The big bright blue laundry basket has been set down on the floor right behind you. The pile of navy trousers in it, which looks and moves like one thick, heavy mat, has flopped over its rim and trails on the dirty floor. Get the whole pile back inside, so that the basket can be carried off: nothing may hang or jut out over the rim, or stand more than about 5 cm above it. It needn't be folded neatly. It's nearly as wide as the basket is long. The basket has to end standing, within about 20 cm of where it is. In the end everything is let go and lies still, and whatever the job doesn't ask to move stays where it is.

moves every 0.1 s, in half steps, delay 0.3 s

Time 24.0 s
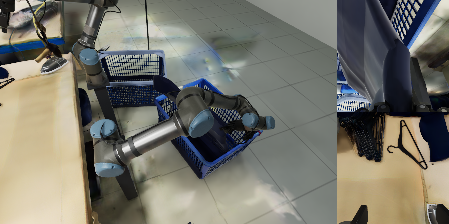C550 R277624496455587482461499592087 L602759430447577534438491422025

L500500500500500500478
L439440462510500527478
L451446481507498515478
L477436475508502507490
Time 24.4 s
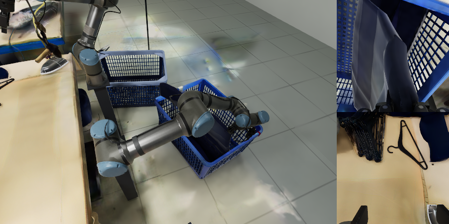C550 R277624496455587482461499592087 L611772434457586529436494423022

L493488489500500500483
L498496493500500500489
L503500497
L499506496
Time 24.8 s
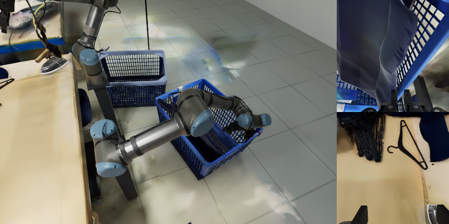C550 R277624496455587482461499592087 L604764432451581532437492422000

L503504497
L503504497
L501508498
L497524501495500496500
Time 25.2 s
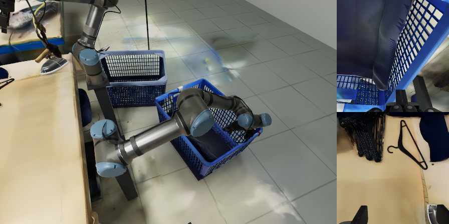C550 R277624496455587482461499592087 L604764432451581531438492422001

L494544506490502492500
L489564513483502488500
L490576518481502483500
L489584520477504480500
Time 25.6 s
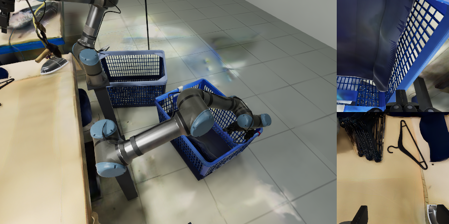C550 R277624496455587482461499592087 L604766432452582530437492422001

L487590521477506475500
L484590522477508473500
L480590521477510469500
L481582519477512467500
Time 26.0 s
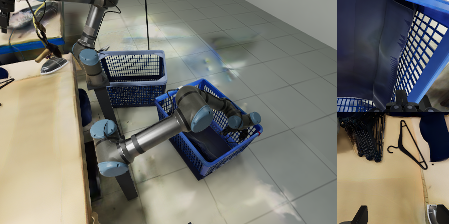C550 R277624496455587482461499592087 L602782435464591519434489426001

L478574516480516466500
L480558514484516465500
L479548512486518466500
L480536510488516466500
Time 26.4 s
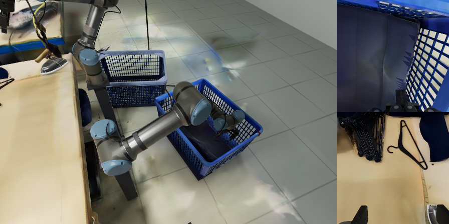C550 R277624496455587482461499592087 L598798438484598507427493432001

L480524508492516468500
L480516504496516473500
L482508502497514478500
L489502502499510483500
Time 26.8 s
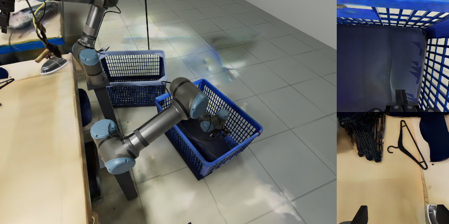C550 R277624496455587482461499592087 L595805439503600501421503439001

L492500504499506489500
L497498503502502494500
hold
hold
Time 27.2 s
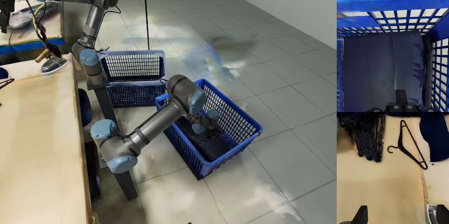C550 R277624496455587482461499592087 L592807439516599499417513446001

hold
hold
hold
hold
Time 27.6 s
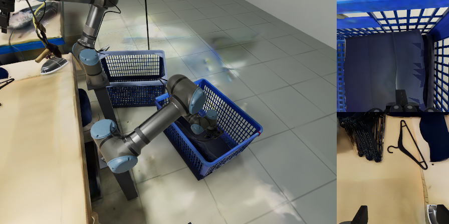C550 R277624496455587482461499592087 L591807440517599499417514446001

L498510499497500501540
L495522496497500501540
L491532495497500503540
L488538492499500504540
L490536492499500504540
L488538492499500504540
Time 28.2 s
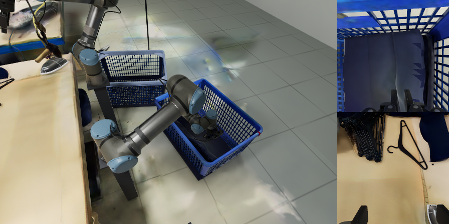C550 R277624496455587482461499592087 L591810439517599498417513446024

L491536490497500503540
L490534492497500503528
L492534491497500501516
L490536492
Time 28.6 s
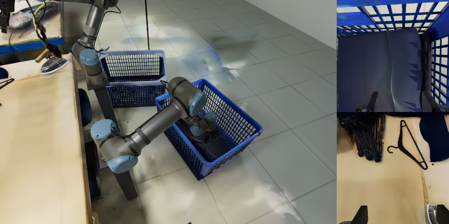C550 R277624496455587482461499592087 L589815439515599497417511446072

L492538493
L489538494499502502500
L491538495
L491538495
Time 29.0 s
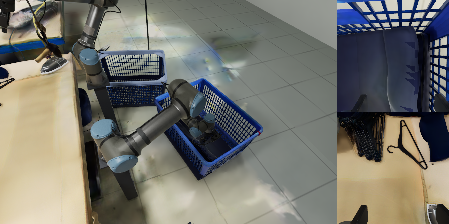C550 R277624496455587482461499592087 L588821437514599496417510446087

L490538492
L491534495
L493534496
L495536496
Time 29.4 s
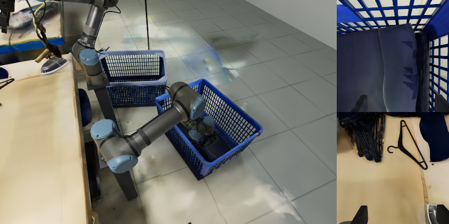C550 R277624496455587482461499592087 L587827437514599496416510446087

L495538496
L495538496503500499500
L495538496
L495538496
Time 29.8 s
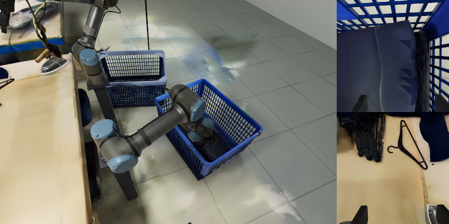C550 R277624496455587482461499592087 L586832436514599496416510446087

L496538494501500498500
L496532494
L498532495
L501530498501500496500
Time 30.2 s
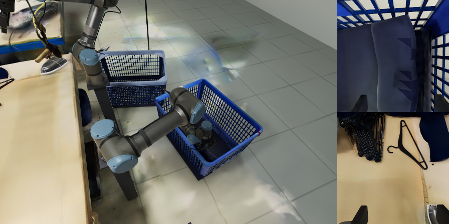C550 R277624496455587482461499592087 L586838436515599497416511446087

L500532500
L498530499503500497500
L498528499503500499500
L499526497
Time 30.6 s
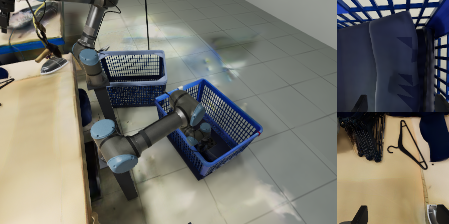C550 R277624496455587482461499592087 L586843436517598498417514446087

L499520496501500498500
L501518496
L501518498501500496500
L501520498
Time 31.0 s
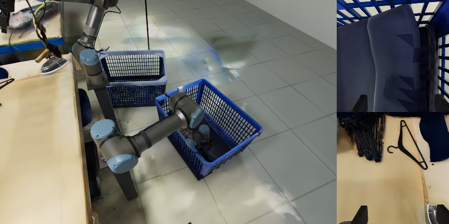C550 R277624496455587482461499592087 L586846437518598500417515446087

L499518497
L498516499501500498500
L499514497
L499514497
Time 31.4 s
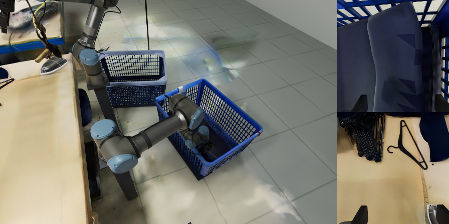C550 R277624496455587482461499592087 L587849437520598501417517446087

L499514497
L497514497501500498500
L497512497
L499510497
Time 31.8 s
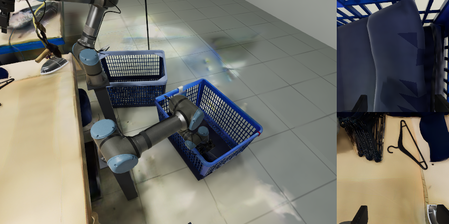C550 R277624496455587482461499592087 L587850437521598501418518446087

L497512497
L499512497
L497512497
L497510497502500501500
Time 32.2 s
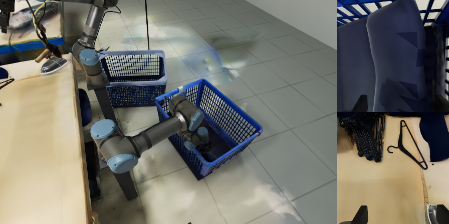C550 R277624496455587482461499592087 L587851437522597502418520447087

L497510497
L499510497
L499512497501500498500
L498512495
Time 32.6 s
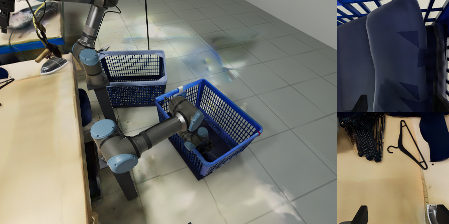C550 R277624496455587482461499592087 L587852437522597502418520447087

L496512494
L492514493
L492512493
L490512492
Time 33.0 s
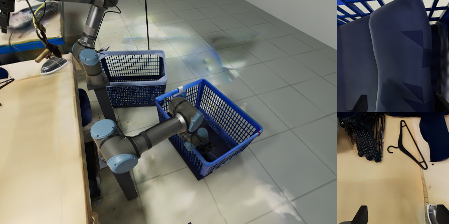C550 R277624496455587482461499592087 L588852438524597503418522447087

L490510492
L490510492
L490510492
L490510492
L490510492
L490510492
L490510492
L490510492
L490510492
L490510492
L490510492499502502460
L490510492499502502460
L490510492499502502460
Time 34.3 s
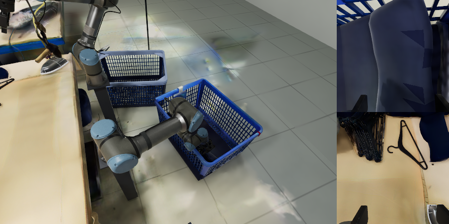C550 R277624496455587482461499592087 L589853438524597503418522447087

L490510492497500501460
L496506494497500501460
L498504495499500502460
L497506497499500502461
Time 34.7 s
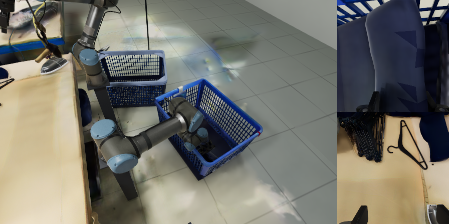C550 R277624496455587482461499592087 L588853438524597503418522447047

L497504497499500502463
L497504497500500500463
L498504495500500500463
L497504497
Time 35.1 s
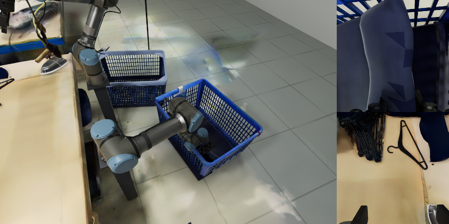C550 R277624496455587482461499592087 L588853438523597503418521447037

L497504497
L497504497
L497504497
L497504497
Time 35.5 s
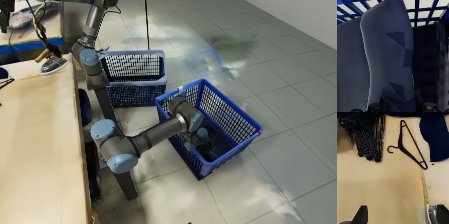C550 R277624496455587482461499592087 L588853438524597503418521447037

L497504497
L497504497
L497504497
L497504497
L497504497
L497504497
L497504497
L497504497
L497504497
L497504497
L497504497
L497504497
L511474506
L535418522
L547390529
L543414527501500498466
L517468512501500498471
L505494504500500500476
L505496504501500498476
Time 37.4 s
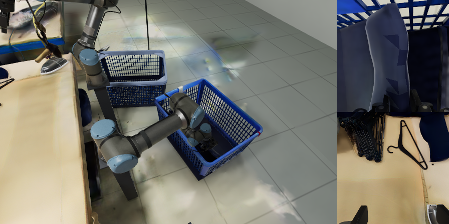C550 R277624496455587482461499592087 L594840441523597502418520447024

L505496504500500500477
L505496504
L503496503
L503496503
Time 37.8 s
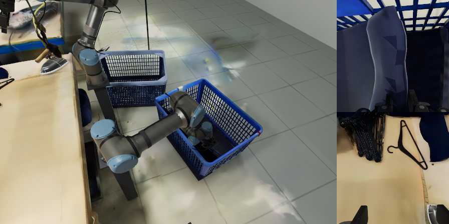C550 R277624496455587482461499592087 L594840441523597502418520447024

L504496501
L504496501
L504496501
L502496501
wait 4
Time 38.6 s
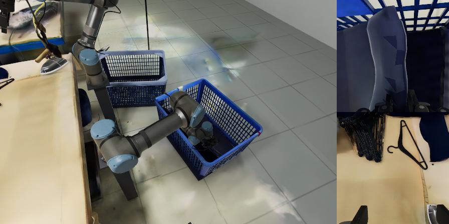C550 R277624496455587482461499592087 L594839441523597502418520446023

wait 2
L493526496504500495490
L482570490508500488490
L474590485511500485490
L474568485505500491490
L482530490
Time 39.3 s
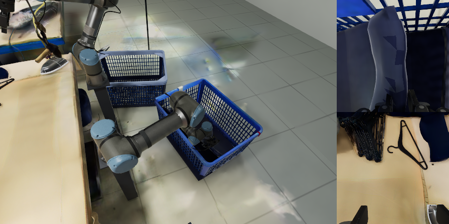C550 R277624496455587482461499592087 L594842441527596505419525447023

L487514494
L489512496
L489512494
L489512494
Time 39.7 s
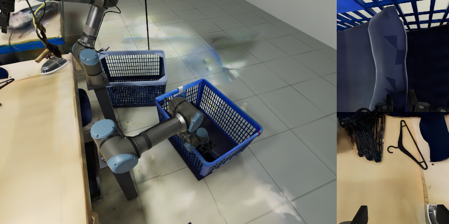C550 R277624496455587482461499592087 L593849440531595508420531448023

L489512494
L489510496
L491510497
L491510497
L491510497
L491510497
L491510497
L491510497
L491510497
L491508497
L491508497
L491508497
L492508497
L492508497
L492508497499500502540
L492506497499500502540
L492504497499500502540
L493502496499500502540
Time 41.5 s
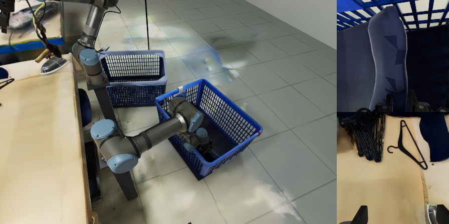C550 R277624496455587482461499592087 L592849440531595507420530448023

L496496499499500502531
L500492500500500500520
L504492501500500500508
L504494501
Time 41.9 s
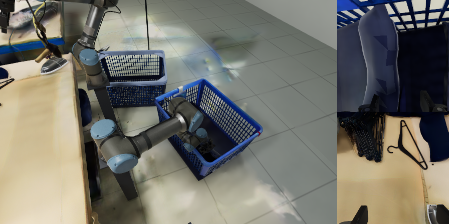C550 R277624496455587482461499592087 L591850439530595507420529448067

L503496503
L503496503
hold
hold
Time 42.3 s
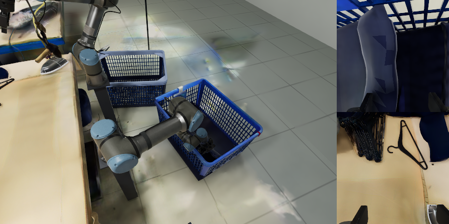C550 R277624496455587482461499592087 L591849439530595507420529448075

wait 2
L505482504
L512440508499500502500
L516380514498500506500
L516324514497500509500
L507288504497500509500
L492272493496500511500
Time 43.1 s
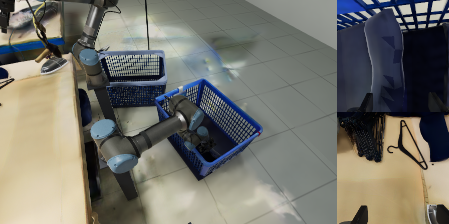C550 R277624496455587482461499592087 L593840441529596507419528448075

L475278481496498511500
L463302473497498509500
L460344469497500508500
L470402477
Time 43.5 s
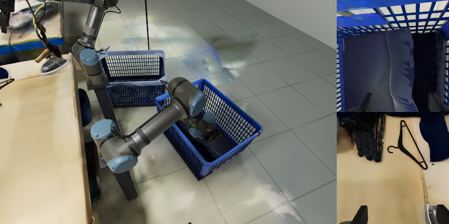C550 R277624496455587482461499592087 L592801441522598504418521447075

L487456489
L495492496
hold
hold
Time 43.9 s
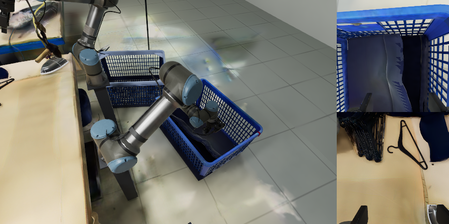C550 R277624496455587482461499592087 L587779437519598503417517447075

hold
hold
hold
hold
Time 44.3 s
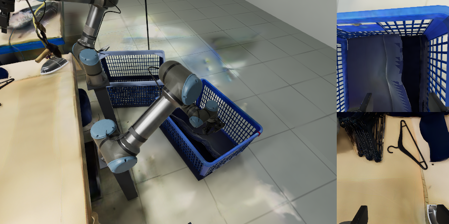C550 R277624496455587482461499592087 L586779437519598503417517447075

hold
hold
hold
hold
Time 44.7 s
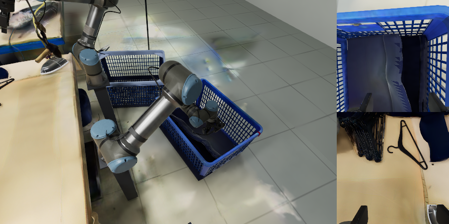C550 R277624496455587482461499592087 L586780437519598503417517447075

hold
hold
hold
hold
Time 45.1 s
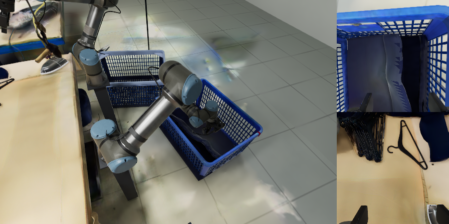C550 R277624496455587482461499592087 L586780437519598503417517447075

done
